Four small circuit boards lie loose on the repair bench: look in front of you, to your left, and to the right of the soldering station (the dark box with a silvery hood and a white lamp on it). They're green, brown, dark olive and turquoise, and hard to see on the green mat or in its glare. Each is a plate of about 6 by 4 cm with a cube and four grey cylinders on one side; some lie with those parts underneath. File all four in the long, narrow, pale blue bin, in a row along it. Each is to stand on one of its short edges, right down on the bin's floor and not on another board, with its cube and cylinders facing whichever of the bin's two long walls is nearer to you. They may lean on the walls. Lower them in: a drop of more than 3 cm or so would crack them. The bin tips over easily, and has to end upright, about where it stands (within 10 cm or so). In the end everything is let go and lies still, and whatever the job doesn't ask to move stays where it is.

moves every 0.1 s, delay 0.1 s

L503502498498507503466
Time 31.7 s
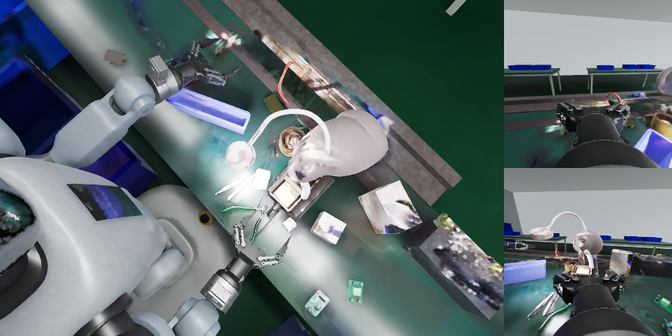C579 R516715260560528575578499437103e411662144 L488714378579527555557501418104e357709281

L507504496497515506466
Re521495483 L505502501499517506476e480490554
Re527494479 L506505499500517505493e480486554
R497501501 L507509497499518506500
L509509496497518506500
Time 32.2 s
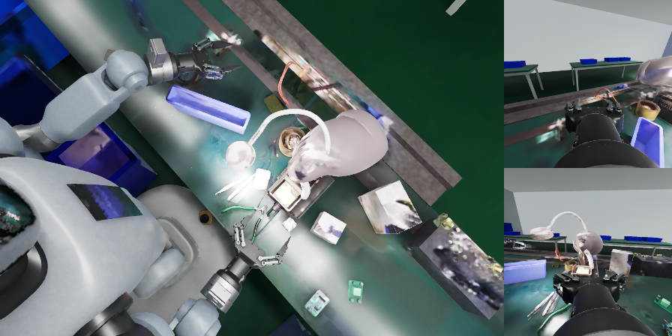C579 R515714260560528575578499437103e416661140 L491716375588535530532501405071e351705300

Re519496487 L509508498496517506500
Re522495485 L510509497495516507500
L510510497495516507500
L510510497496517505500e509477550
R505506486498501502466 L508511499498515504500e509477544
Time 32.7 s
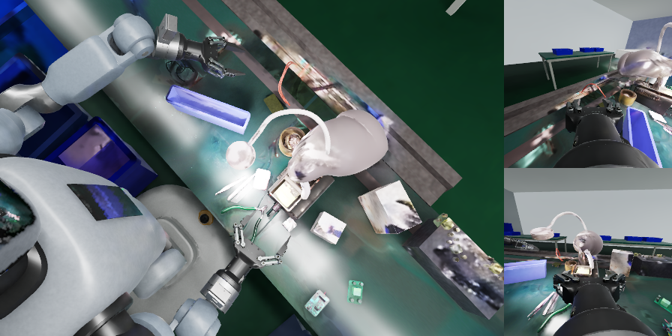C579 R515714260560528575578499437103e419660137 L497719370589546497499495400071e353697324

R510511473497501503466 L506512500499513505500
R511512471496500502475e513480486 L507509498498512504500
R510514470495500503492e512481487 L506509500500511503500
R510514469495501504500 L506511500501512503500
R511513470496501503500 L506511499500512503500
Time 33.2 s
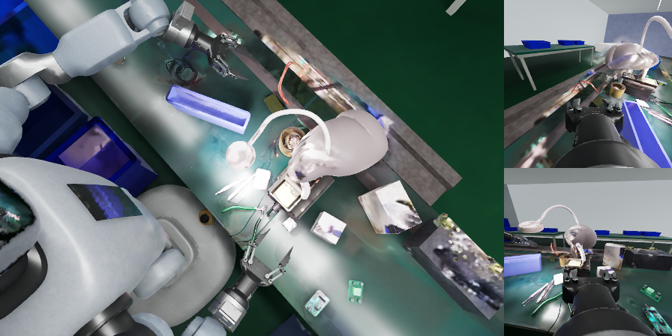C579 R520720248559535572577500436070e423653132 L500724367582551475475492403071e361689340

R511513470495501503500 L506510501500511502500
R511514468494501504500 L507511499501512502500
R510513471495500504500 L507511498501511503500
R511514470495501504500 L507510499502511502500
R512515468494501505500 L506511497503513502500
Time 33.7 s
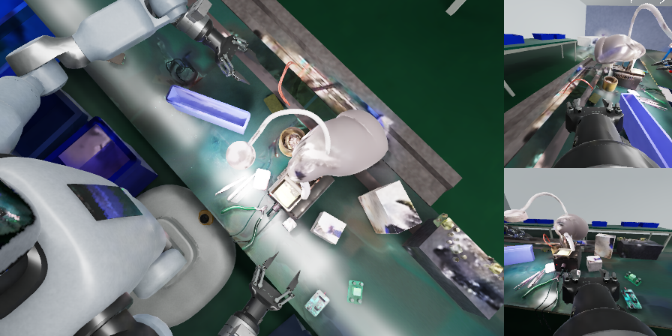C579 R525726232558545568576501435070e425645129 L503729365573554458454493412071e373685348

R511513470493501505500 L506511498502512502500
R511512471493501504500 L507511499502511502500
R511513470494501505500 L506513498503511502500e526484514
R512514470494501505500 L506511498503511502500e524483514
R512513470494501504500 L504512499504511502500
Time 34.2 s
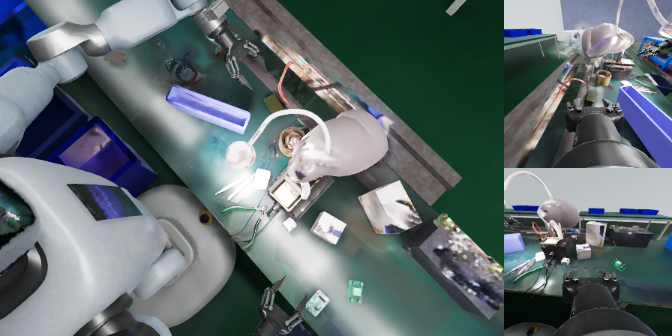C579 R530733216554557562575501434070e429639126 L506734362560558445435495424071e387680354

R512513471494501504500 L505512499504511502500
R511512472494501504500 L504511498504510502500
R508507484496500503500 L503506501503506501500e515487507
R507506487497500502500 L502506500502505501500e512486507
R507506487497500502500 L501507501503505501500
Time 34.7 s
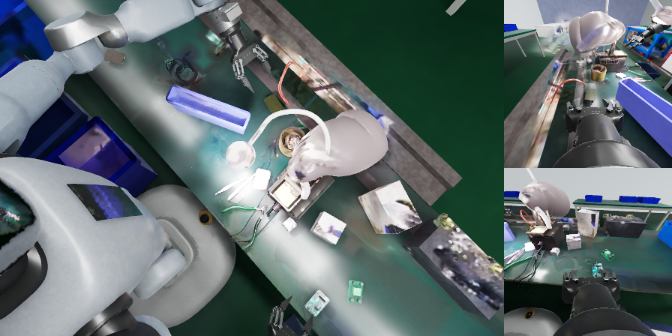C579 R534738204550566556574501433070e433635124 L508738361549563440423498436071e399675357

R506507486497501502500 L502505500502505501500
R506505490498500501500 L501505499502504501500
R505505492498500501500 L502504500501503501500
R505504493 L501504500501503501500e508489505
R504503494498500501500 L501503500501503500500e506487506
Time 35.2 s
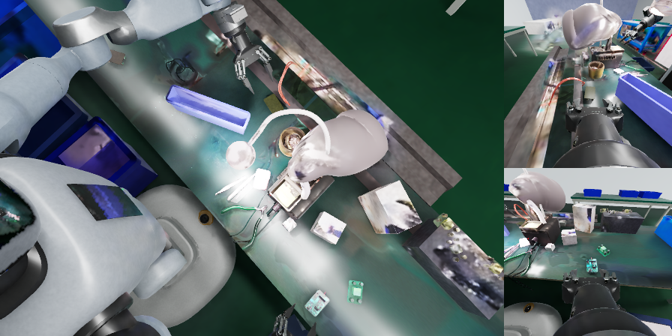C579 R536740198549569553573500432070e435635124 L509741360543565438418499443071e405672358

R504503494 L499504503502502501500
R505503495499500501500 L500503503502502501500
R504503496 L502502500
R504501499
R503500501 Le500495503
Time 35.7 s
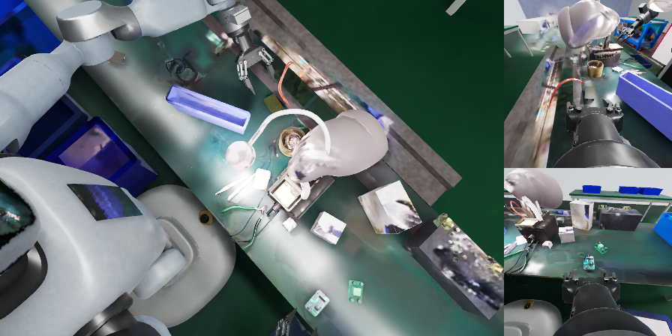C579 R537742195548571552573501432070e436634123 L510742360540567437416500446071e408669359

R502500501 Le500495503
R502500501 L499501502
R502500501
hold
hold
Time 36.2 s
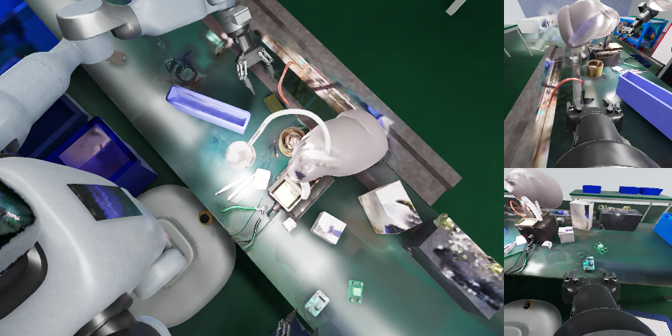C579 R537742195548571552573501432070e437634123 L509742360540567438416500446071e408668359

hold
hold
hold
hold
R506509504499500500494 L506507493500501500493
R511517508499499500494 L512516486500502500493
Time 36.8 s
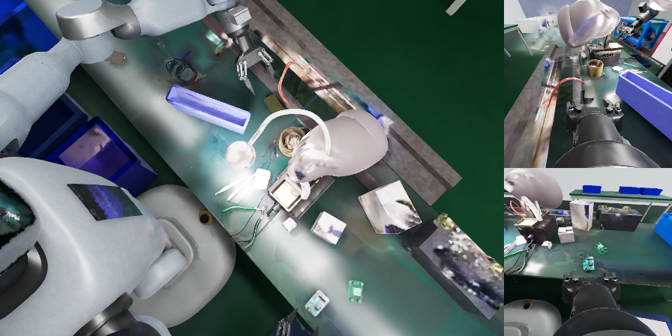C579 R538742195548571551573500432069e438635123 L510742360540567438416500446070e408668359

R511515509500499500492 L512517485500502500491
R508512505500500500494 L506514489500501501495
R507510505 L503512493
R507509506 L505511490e506498499
R504505504500500500460 L503507493500500500460e503497501
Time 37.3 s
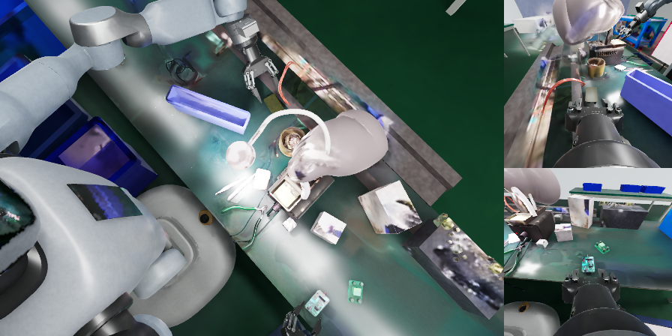C579 R542749199547572551573500432060e444641123 L514749354539567437415500448061e414669356

R501502501500500500460 L499504499500500501460
R501501500500500500466 L500500500500500500466
R501501500500500500473 L500500499500500500475
R500500500500500500473 L500500499500501500475
R500500500500500500473 L499501500500500500475
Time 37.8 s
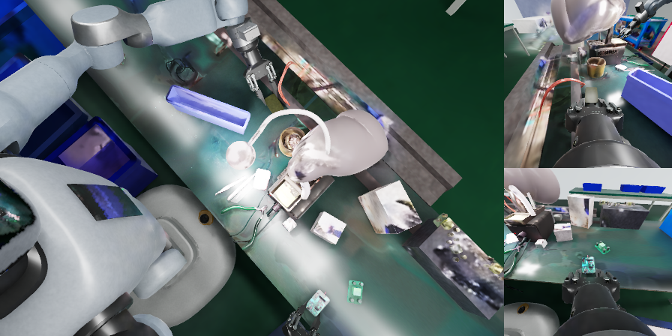C579 R543750200547571552573500432043e445642123 L515750353539567437415500448041e413669357

R500493500 L495497502500494500490
R500485500 L490494505500489500490
R500475502 L486495504500488500490
R499472503 L491495498499489499490
R499475503 L494496496499492499490
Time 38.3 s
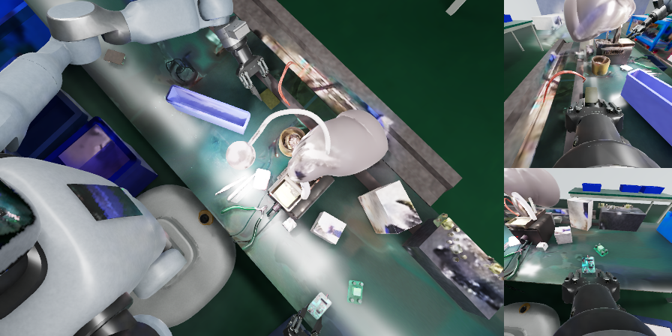C579 R543744199547572551573500432043e443639123 L511749357548568445425500434041e399670360

R499486503 L492498500500489499490
R500494502 L490498502500486499490
R500498502 L490499498499492500490
R500498502 L495498496499494499490
R499498502 L497498501500491499490
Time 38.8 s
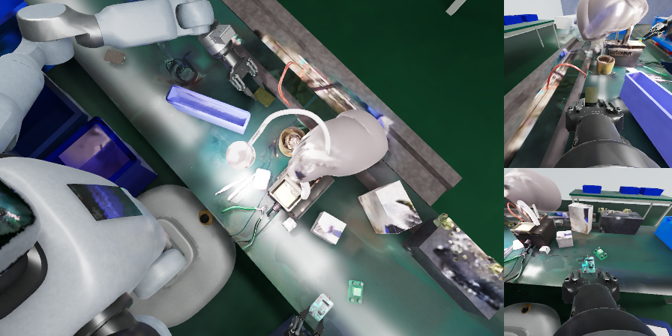C579 R543739199547572551573500432043e441636123 L507748358559567455439500421041e383671360

R500498502 L491502502500491500490
L496500498499496500490
L497501498499497500490
L497502501500494500490
L495503501500494500490
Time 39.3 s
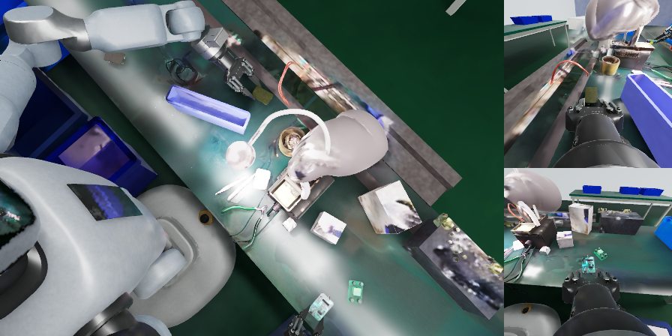C579 R543739200547572551573500432043e441636123 L505749360564567463449500414041e376672359

L497500498500498499522
L500499498500500500522
L500499500500500500518
L501499500500500500506
hold
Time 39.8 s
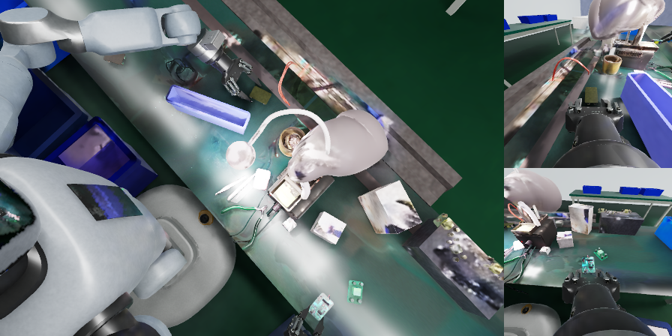C579 R543739200547572552573500432043e441636123 L504750360565567465453500412061e373672359

hold
hold
L500499500496500493500
L500498500492500486500
L495506502491499485500
L496506503491499485500
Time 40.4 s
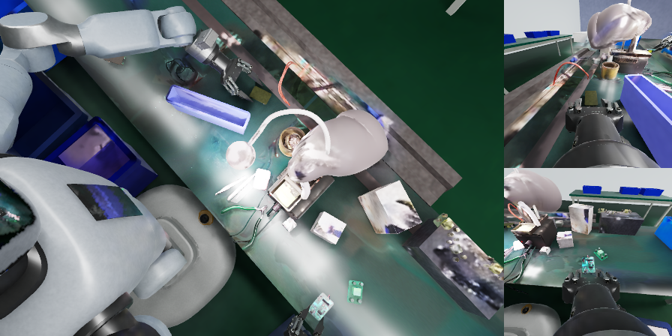C579 R543739200547571552573500432043e441636123 L505747359574554460452501412062e372675357

L497505503490499485500
L497505505490499486500
L496505505491499486500
L496505505491498485500
L496507505495498492500
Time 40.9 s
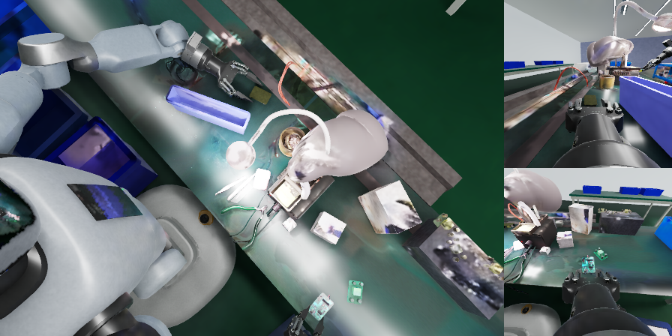C579 R543739200547571552573500432043e441636123 L504746358585522452451501413062e376684350

L497509505
L499501504
L499501502
L499501501
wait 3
L501502500500500500494
L503504499500501500494
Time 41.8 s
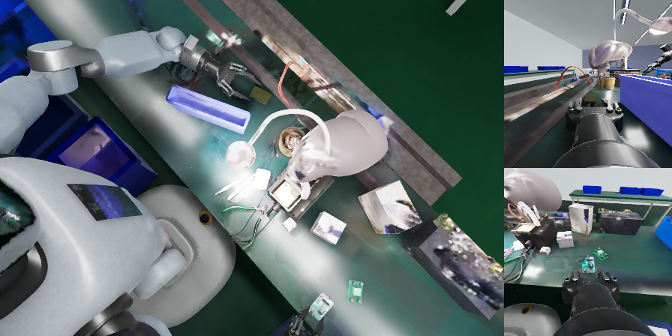C579 R543739200547571552573500432043e441636123 L504748360587517453452500412061e379687348

L502503498500501501460
L500504498499500501460
L499503498499500501470
L499503498500500501475
L499503498500500501475
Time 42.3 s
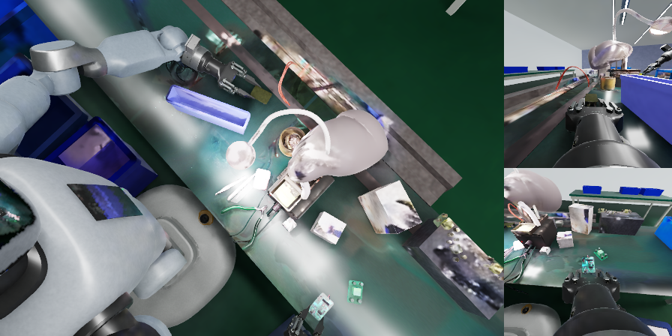C579 R543739200547571552573500432043e441636123 L505748360586517453452500412041e381687348

L499503498500500501475
L499496498
L499488498
L500474499
L502462500
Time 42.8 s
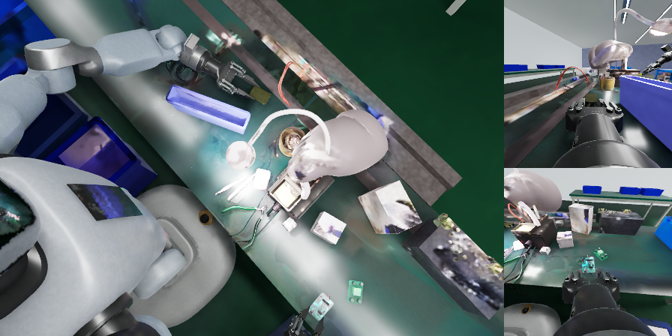C579 R543739200547571552573500432043e441636123 L504746359586519453452499412041e378686349

L503472500
L503487498e498501498
L502496499
L502496499
L502496500
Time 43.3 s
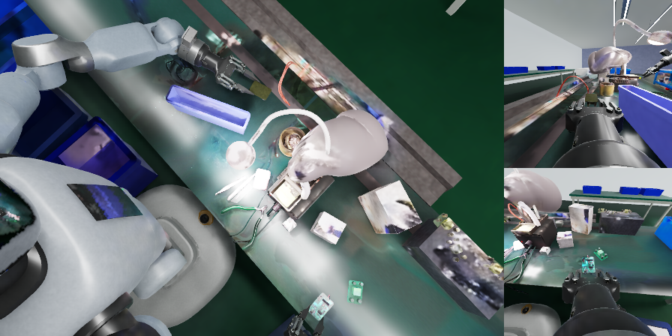C579 R543739200547571552573500432043e441636123 L504738359586519453452500412041e373684350

L502496500
L502497500
L501497501
L501498501
hold
hold
